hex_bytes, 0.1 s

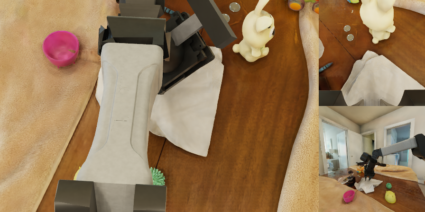R 17 731 439, 43 80 42, 48 19 -85, 29. Camera 766, 0 89 46, 100 0 0

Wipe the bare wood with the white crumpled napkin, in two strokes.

8008008008008008009D0
